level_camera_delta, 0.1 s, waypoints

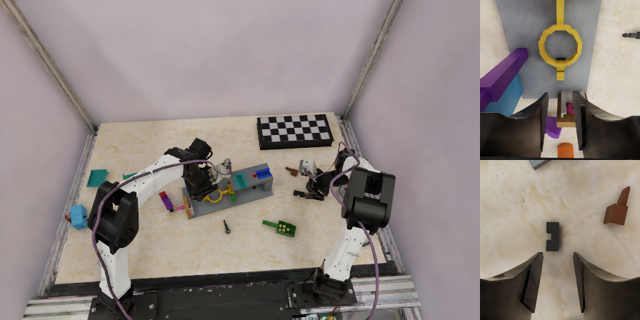R 257 949 506, -68 71 18, 23 -2 97, 45. L -148 906 471, 27 96 9, 30 0 -95, 37. Camera 983, 0 83 56, 100 0 0

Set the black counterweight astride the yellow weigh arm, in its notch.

R490512497498501501501 L500500500500501500501
